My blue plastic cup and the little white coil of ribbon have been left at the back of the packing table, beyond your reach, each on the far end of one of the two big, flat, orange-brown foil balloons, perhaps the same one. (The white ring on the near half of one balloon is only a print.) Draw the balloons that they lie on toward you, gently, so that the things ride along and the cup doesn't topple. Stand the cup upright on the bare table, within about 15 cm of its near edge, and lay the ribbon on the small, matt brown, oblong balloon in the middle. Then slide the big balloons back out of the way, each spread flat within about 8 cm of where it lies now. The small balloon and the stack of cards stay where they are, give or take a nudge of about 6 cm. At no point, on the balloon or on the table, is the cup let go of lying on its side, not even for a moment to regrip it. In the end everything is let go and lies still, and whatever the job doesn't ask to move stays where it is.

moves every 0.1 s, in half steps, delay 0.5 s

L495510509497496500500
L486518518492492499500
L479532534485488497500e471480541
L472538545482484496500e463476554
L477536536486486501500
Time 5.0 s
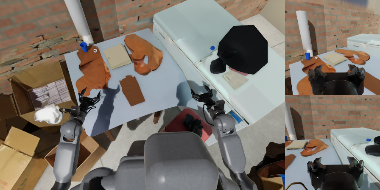C563 R584743394469529591595500532088e625747241 L422738384518527595598501481088e399747228

L478534537486486498495
L474540545484484495495e466466560
L473536544484486500500
L472540542483484501500
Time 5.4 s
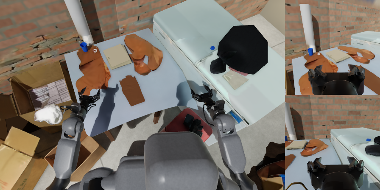C563 R584743394469529591595500532088e625747241 L417744390510536593599498490088e396746234

L470544546480482498500e474462571
L470538543483486498500e478462566
L468536543484484500495
L467544546482482499495
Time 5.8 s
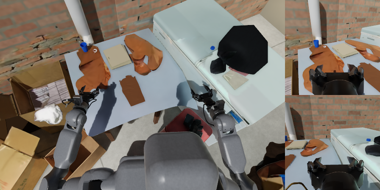C563 R584743394469529591595500532088e625747241 L412753399499547588600496503084e390740248

L476538544483484498500e497472571
L469536545483484498500e500470571
L466540547483482498500
L468536543483484498500
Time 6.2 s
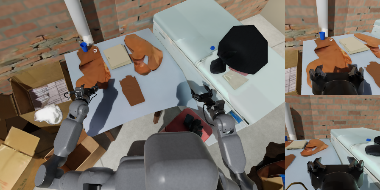C563 R584743394469529591595500532088e625747241 L406760406491557582599495514083e387735259

L475540540483484498500e514472570
L470538539484484500500
L479534534487488500500
L481530525494492499500
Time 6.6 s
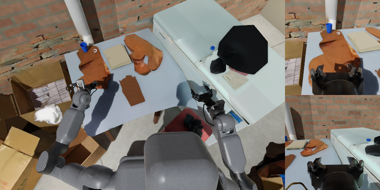C563 R584743394469529591595500532088e625747241 L400769415483567572596496527080e388731274

L485526520
L488526514e493470513
L491520512e488462514
L485514507
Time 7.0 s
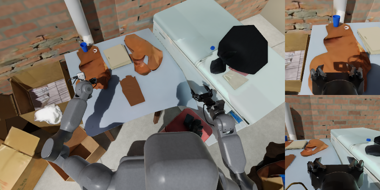C563 R584743394469529591595500532088e625747241 L396777423478575563593497536080e392728286

L492512506
L496512508
L496512508e494472512
L495514507e491466512
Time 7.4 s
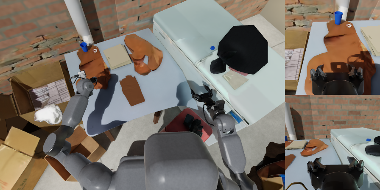C563 R584743394469529591595500532088e625747241 L394782426477575562593497538080e393726290

L488506504
L494502502
hold
hold
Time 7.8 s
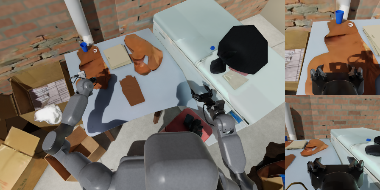C563 R584743394469529591595500532088e625747241 L394785427478575562592496538080e392723292

hold
L500504500
L500508500
L500512500
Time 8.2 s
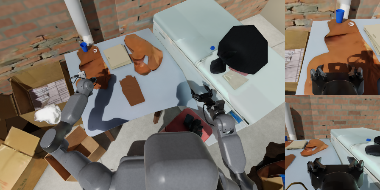C563 R584743394469529591595500532088e625747241 L393786428476575562592498538080e391720293

L499516498e497482505
L499518498e495478507
L493510498
L494510499
L496510498
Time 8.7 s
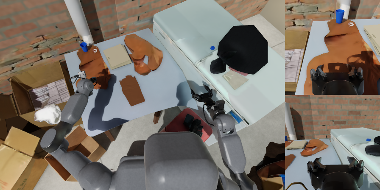C563 R584743394469529591595500532088e625747241 L393786428477575562592497538080e391719293

L496512498
L499516498e498486507
L499516498e499484508
L496512498
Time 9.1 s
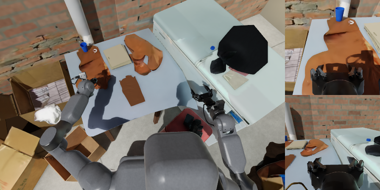C563 R584743394469529591595500532088e625747241 L393789428477575562593497538080e391717294

L496516495
L500500500
L500500500500500500500
hold
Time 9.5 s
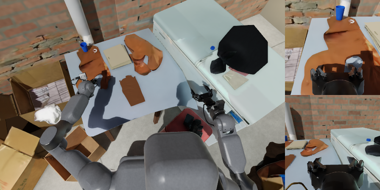C563 R584743394469529591595500532088e625747241 L393791428477575562593497538080e391717294

L499504498
L498504497
L498504497
L498512497
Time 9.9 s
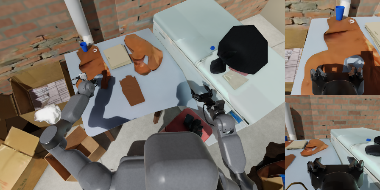C563 R584743394469529591595500532088e625747241 L393791429477574563592497538080e391716295

L499520498496500501500
L501518492
L505516486
L510516474
L516516465e484488482
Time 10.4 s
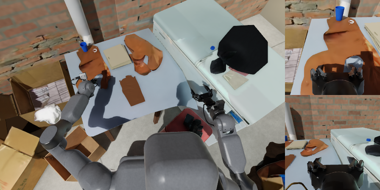C563 R584743394469529591595500532088e625747241 L393791429477574563592497538080e391716295

L521516453e480486475
L527516443
L534516433
L539516426
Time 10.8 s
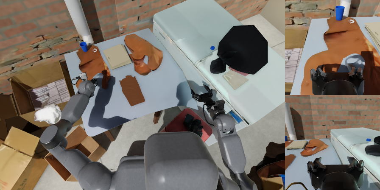C563 R584743394469529591595500532088e625747241 L393791428476574563592497539080e390715294

L541516422
L542516424
L532516447
L531516445
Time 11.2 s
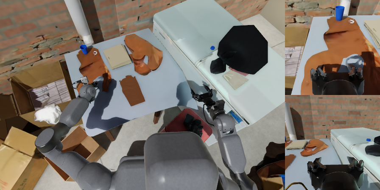C563 R584743394469529591595500532088e625747241 L397791419475574563592498539080e386713288

L534514433
L528514445
L531516445
L534514433
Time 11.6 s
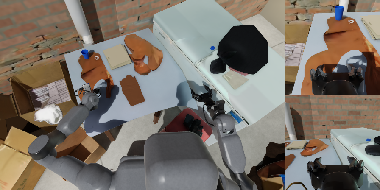C563 R584743394469529591595500532088e625747241 L403791406476574563592498539080e382712280

L528514445e493506472
L527516451e495506474
L525514450
L526514449
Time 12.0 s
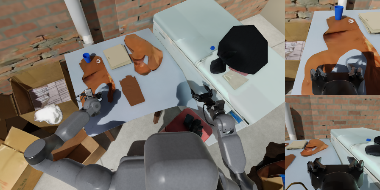C563 R584743394469529591595500532088e625747241 L406791398476574563592497539080e380711275

L522514457
L519514462
L515514468
L513514472
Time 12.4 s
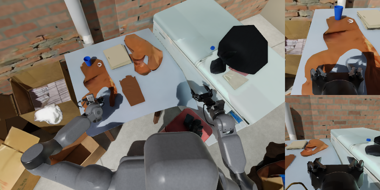C563 R584743394469529591595500532088e625747241 L411791388476574563592497539080e378710270

L510514477
L510514477
L510514477
L512514476
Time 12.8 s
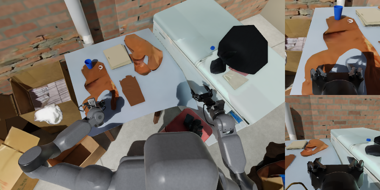C563 R584743394469529591595500532088e625747241 L413791383476574563592497538080e378710268

L510514477
L506514482
L505514486
L504514489
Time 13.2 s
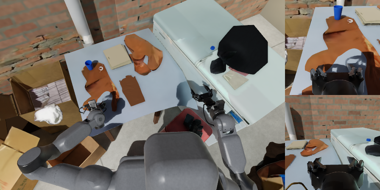C563 R584743394469529591595500532088e625747241 L415791381476574563592497538080e377709267

L504514489
L504514489
L504512489
L504512489
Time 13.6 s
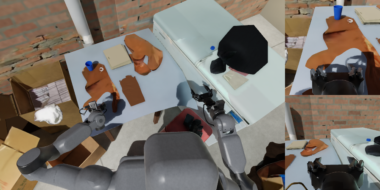C563 R584743394469529591595500532088e625747241 L415791380476574563592497538080e377709266

L504514489
L503496490
L501478492
L496448511
L490420536504500502500
L484434561508500501500
L484464571507500502500
L479482570505498503500
L478482573507496502500
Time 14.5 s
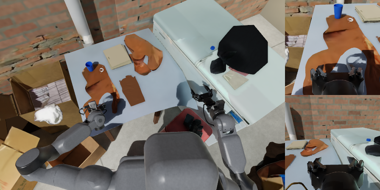C563 R584743394469529591595500532088e625747241 L415786379476576560592499538080e377708267

L477484574507496502500e517528535
L478484573507498502500e519528534
L477488568
L476488570504498502500
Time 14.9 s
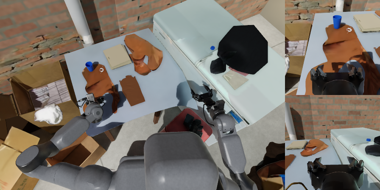C563 R584743394469529591595500532088e625747241 L411780392475573563592499538080e378709272

L475482572507498502500
L477484571507498502505
L474484571505496503505
L479486570505496503500
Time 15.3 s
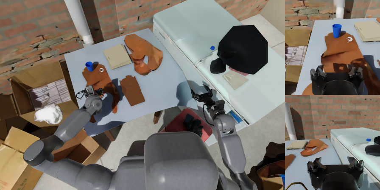C563 R584743394469529591595500532088e625747241 L408778404473571565592499539080e381712278

L479486570507498502500
L477488568
L477488561504498502500
L485490542
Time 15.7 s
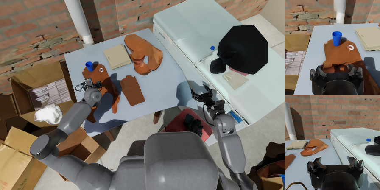C563 R584743394469529591595500532088e625747241 L404775418471568568592500540083e386715286

L487494533
L489492531503498500500
L489490531
L494494525501500502500
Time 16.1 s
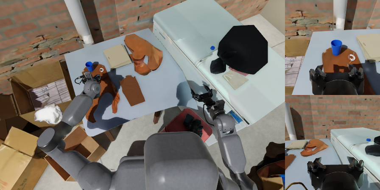C563 R584743394469529591595500532088e625747241 L400773431470565570592500540084e390716293

L493492521502500503500
L495494516
L497496512
L498494514
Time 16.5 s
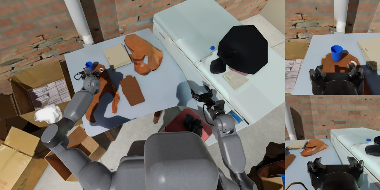C563 R584743394469529591595500532088e625747241 L398772438469564570591500541084e393716298

L497492515
L496494518e505486513
L496494511e502486509
L498494504
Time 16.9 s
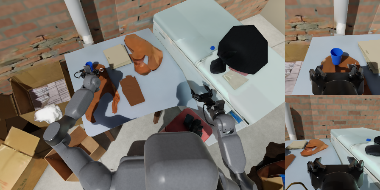C563 R584743394469529591595500532088e625747241 L397772440468563571591500541084e395715300

L500496503
L500496503
L500496503
L500496503
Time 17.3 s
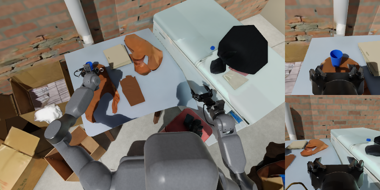C563 R584743394469529591595500532088e625747241 L396772443468563571591500541084e396715302

hold
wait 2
L498510517502498499500
L493520533
L490526536
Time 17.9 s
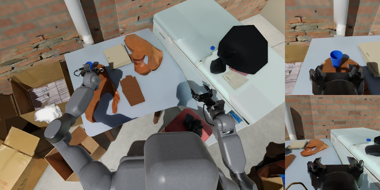C563 R584743394469529591595500532088e625747241 L396771443468563571591500541084e397714303

L483522531
L484518525
L489516521
L493510513
L493508511
L493506511501500502500
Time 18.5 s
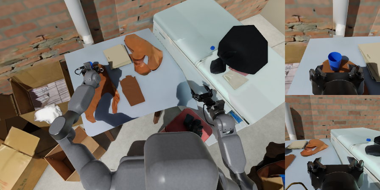C563 R584743394469529591595500532088e625747241 L395775450468562571591499541084e401715307

L494508512
L496510511
L496508511
L495506509
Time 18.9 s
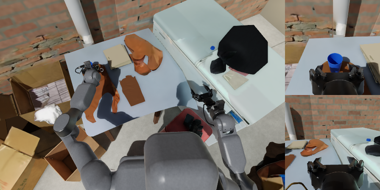C563 R584743394469529591595500532088e625747241 L394778453468562571591499542084e404715311

L497504505500498500494
L497502502500498500494
L500500500500500500488
L500498500500500500488
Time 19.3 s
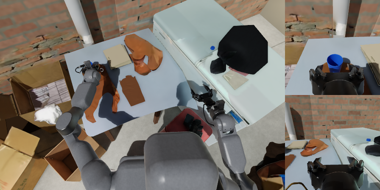C563 R584743394469529591595500532088e625747241 L393779455468562572591499542084e407716312

L500498500500500500488
L500498500500500500488
L500500500500500500488
L500500500500500500488
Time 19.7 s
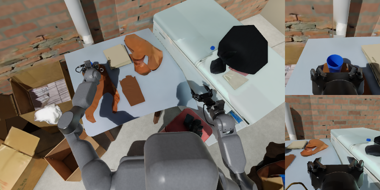C563 R584743394469529591595500532088e625747241 L393780456467562571591499542076e408716313

L500500500500500500488
L500500500500500500488
L500500500500500500488
L500500500500500500488
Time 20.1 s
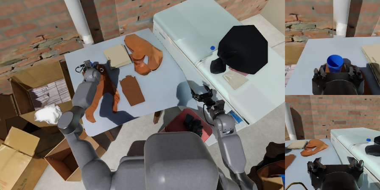C563 R584743394469529591595500532088e625747241 L392780456467562571591499542059e408716313

L500500500500500500494
L500500500500500500494
L500500500500500500494
L500500500500500500504
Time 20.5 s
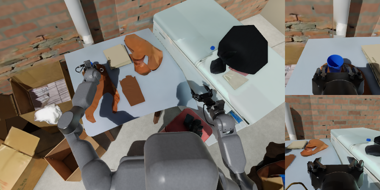C563 R584743394469529591595500532088e625747241 L392780456467562571591499542050e408716313

hold
hold
L502482493
L504464489
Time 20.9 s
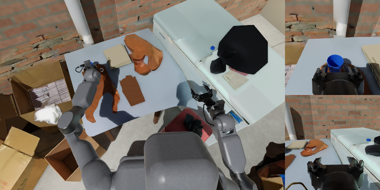C563 R584743394469529591595500532088e625747241 L392780456467562571591499542050e407715313

L512446480
L522438473
L538456460503506500500
L550476451503510500500
L551498448499508498500
L553502448499508498500
L553500448502508499500
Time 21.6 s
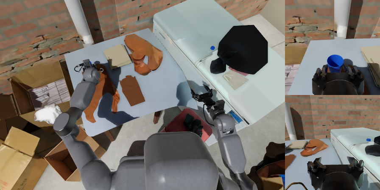C563 R584743394469529591595500532088e625747241 L394771451466562571590500543050e402714309

L551504442500508500500
L534504463
L537502466500506500500
L541504452500506500500
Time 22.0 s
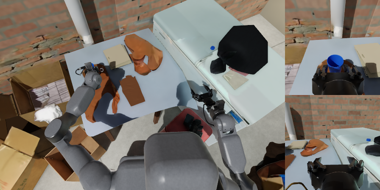C563 R584743394469529591595500532088e625747241 L404768440471562573593499538050e395714301

L551506442500506500500
L534506466
L536506464499506498500
L539504452499506498500
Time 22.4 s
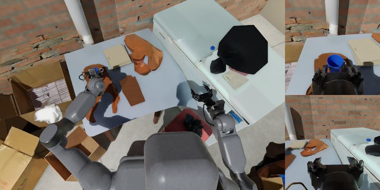C563 R584743394469529591595500532088e625747241 L410768433473561574594500535050e391714296

L551506442500508500500
L534506463
L533508461498506501500
L539504452500504500500
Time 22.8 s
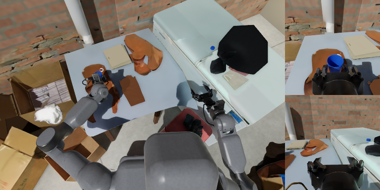C563 R584743394469529591595500532088e625747241 L419768423476562575595499531050e388714291

L553506441499506498500
L534506463
L533506464500506500500
L539506452500506500500
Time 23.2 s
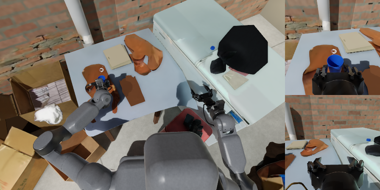C563 R584743394469529591595500532088e625747241 L425768416478561576596500528050e386714287

L552508439497508500500
L533504461e499514486
L532506463500504500500e500518487
L539504452500504500500
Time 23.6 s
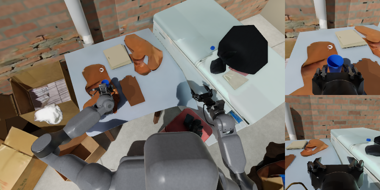C563 R584743394469529591595500532088e625747241 L432768408481561577597499525050e385715284

L554506440499508498500
L533504464
L532506463498506501500
L539504452500506500500
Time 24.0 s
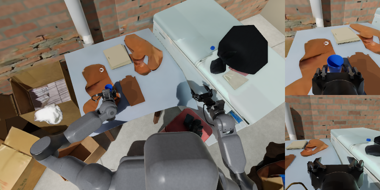C563 R584743394469529591595500532088e625747241 L439769399483561577598500522050e384716282

L554508440499508498500
L532508460
L534506463500504500500
L541504452500504500500
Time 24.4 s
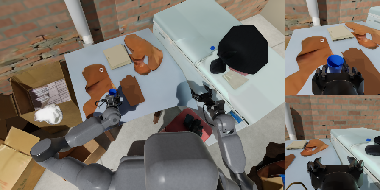C563 R584743394469529591595500532088e625747241 L447769391486561578598500518050e384717280

L556508438497508500500
L533506461497506500500
L534512463499506498500
L535514457500506500500
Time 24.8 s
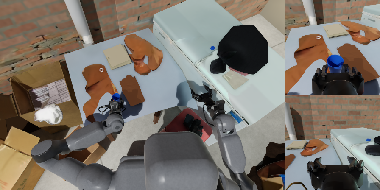C563 R584743394469529591595500532088e625747241 L454769382488561578599500516050e384718279

L543518451497506500500
L528512468e509524495
L521520478499504498500e508522491
L513524485
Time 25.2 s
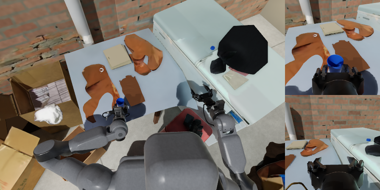C563 R584743394469529591595500532088e625747241 L461769374491561579599500512050e385721280

L510526484
L509522488
L505522493
L502520496
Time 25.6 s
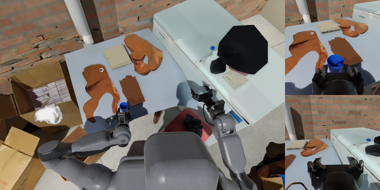C563 R584743394469529591595500532088e625747241 L467772367493561579600500509050e387725279

L500520497
L500520497
L500520497
L502514499
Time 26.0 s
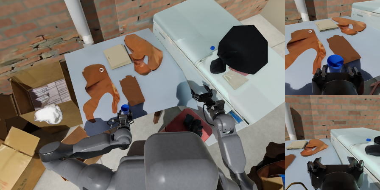C563 R584743394469529591595500532088e625747241 L469776365494562579600500508050e387727278

L502510499
L500506500
L499504498
L499504498
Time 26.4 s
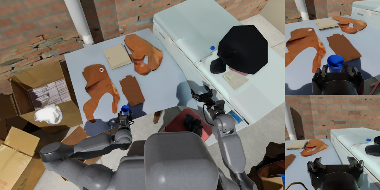C563 R584743394469529591595500532088e625747241 L469779365494562579600500508050e388728278

L499504498
L500504497
hold
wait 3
L500506500
